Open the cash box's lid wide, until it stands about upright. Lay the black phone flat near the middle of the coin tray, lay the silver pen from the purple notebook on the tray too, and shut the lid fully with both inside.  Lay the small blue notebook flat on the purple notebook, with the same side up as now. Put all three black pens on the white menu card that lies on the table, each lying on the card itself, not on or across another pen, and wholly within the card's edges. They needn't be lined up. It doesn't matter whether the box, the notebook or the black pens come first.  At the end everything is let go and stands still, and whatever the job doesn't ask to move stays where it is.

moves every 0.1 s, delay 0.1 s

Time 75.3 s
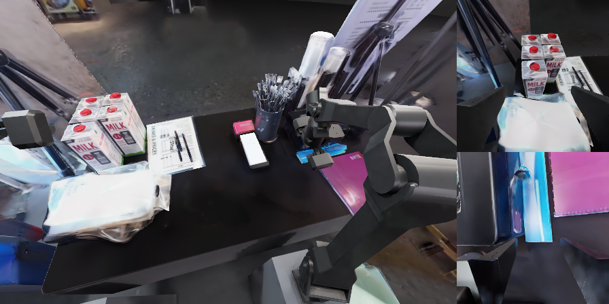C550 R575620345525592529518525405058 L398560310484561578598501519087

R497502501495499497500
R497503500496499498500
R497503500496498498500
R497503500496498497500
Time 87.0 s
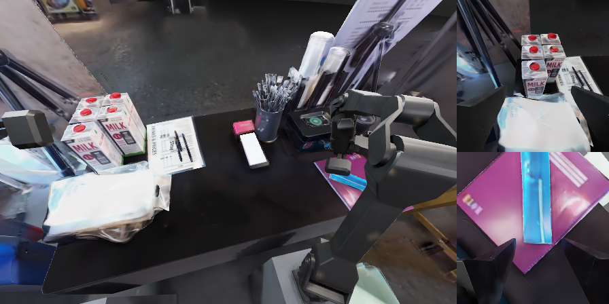C550 R597620327534593486451505413062 L398560310484561578598501519087

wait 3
R500492500503500500500
R497472497508500499500
R494452492513500498500
R492442487516500498500
R492447484515500498500
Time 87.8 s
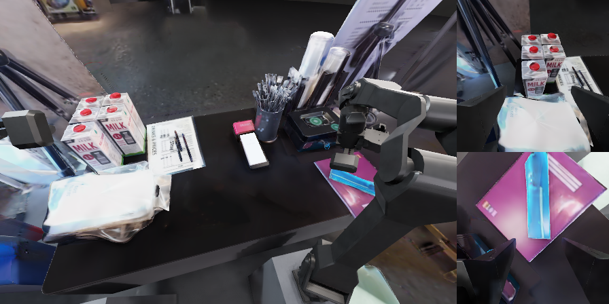C550 R596607326536593499451517414062 L398560310484561578598501519087

R494465487510500498500
R497486494504500499500
R499497499
hold
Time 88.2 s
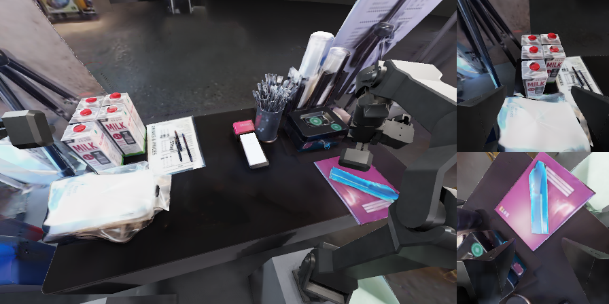C550 R594595322538592509452528417062 L398560310484561578598501519087

hold
hold
hold
hold
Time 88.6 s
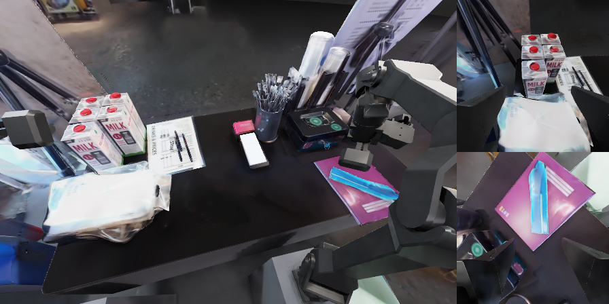C550 R594595322538592509452528417062 L398560310484561578598501519087

hold
hold
hold
hold
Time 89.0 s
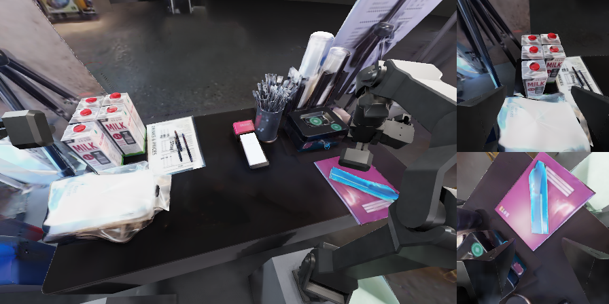C550 R594595322538592509452528417062 L398560310484561578598501519087

hold
hold
hold
hold
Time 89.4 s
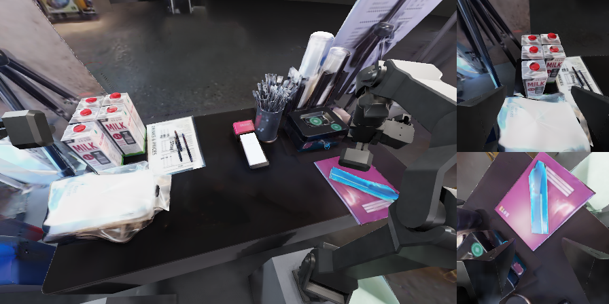C550 R594595322538592509452528417062 L398560310484561578598501519087

done
